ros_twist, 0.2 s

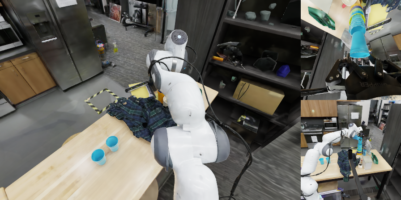R 543 -692 425, 44 -55 -71, 78 62 0, 73. Camera 142 37 904, 40 -56 -73, -80 -59 1

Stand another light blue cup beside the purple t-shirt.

twist: {linear: {x: -0.001, y: 0.052, z: 0.000}, angular: {x: 0.00, y: 0.00, z: 0.00}}
gripper: {position: 0.060}
